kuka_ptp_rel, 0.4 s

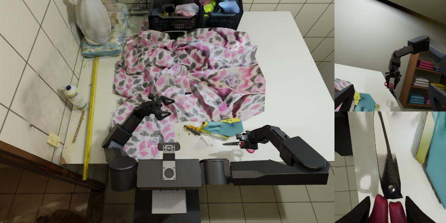R joints -6 111 36 -108 -33 56 -4, 208 -443 113, 2 34 -94, 100 -8 -1, 43. L joints 39 -21 -38 96 93 -45 -31, 368 -17 285, -14 -92 37, -94 25 24, 94. Camera -144 13 1210, 46 -1 -89, -1 -100 0

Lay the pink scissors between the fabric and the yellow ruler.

R: PTP_REL {A1 -0.20, A2 -0.23, A3 0.28, A4 0.32, A5 0.42, A6 0.15, A7 -0.61}
R: GRIP(0.0)
L: GRIP(93.8)
